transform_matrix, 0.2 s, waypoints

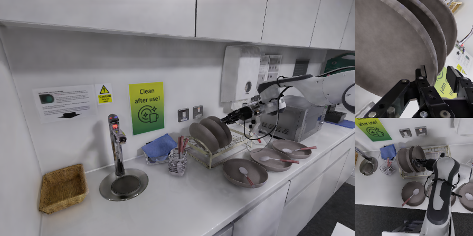R 710 -129 216, 46 82 -33, -47 54 70, 36. Camera 142 627 555, 75 -58 -33, -61 -79 0
matrix: -0.752 -0.470 0.462 0.710 0.167 0.542 0.823 -0.129 -0.638 0.696 -0.329 0.216; gripper: 0.036

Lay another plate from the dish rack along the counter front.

matrix: -0.742 -0.475 0.473 0.711 0.180 0.538 0.824 -0.131 -0.646 0.696 -0.314 0.215; gripper: 0.000
